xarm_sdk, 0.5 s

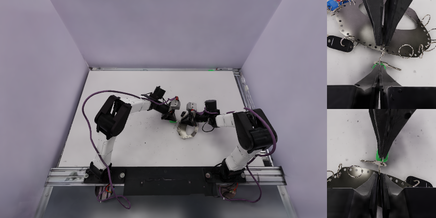R 295 -107 45, 15 92 -35, 99 -17 0, 2. L 309 -63 41, -24 -85 -48, -97 19 15, 2. Camera -110 11 854, 52 -1 -86, -1 -100 0
right.set_servo_cartesian([295.3, -107.3, 44.8, -179.3, -69.2, 79.8])
right.set_gripper_position(18)
left.set_servo_cartesian([308.6, -63.0, 40.5, 162.6, -60.1, -86.1])
left.set_gripper_position(18)

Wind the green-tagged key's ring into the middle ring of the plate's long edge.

right.set_servo_cartesian([293.6, -105.8, 43.9, -178.8, -69.1, 79.4])
right.set_gripper_position(0)
left.set_servo_cartesian([305.3, -61.1, 37.6, 161.7, -59.6, -85.3])
left.set_gripper_position(0)
